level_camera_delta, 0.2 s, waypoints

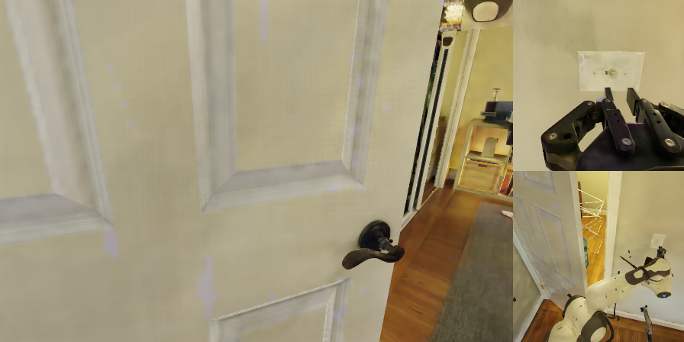R 385 -170 941, -73 0 68, 0 -100 0, 26. Camera 374, 0 31 95, 100 0 0

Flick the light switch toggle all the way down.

R466498520500499500501
